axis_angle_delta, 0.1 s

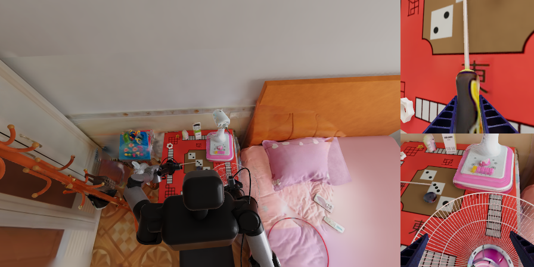R 249 -209 228, 81 14 -57, 16 -99 -3, 103. L 469 170 57, 45 -45 -77, -87 -2 -50, 29. Camera -95 -12 1511, 51 -3 -86, -9 -100 -2

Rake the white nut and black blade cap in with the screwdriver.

left position: 1.9 2.4 3.2; rotation: 0.63 -0.02 0.78 10.3; gripper: 0.0
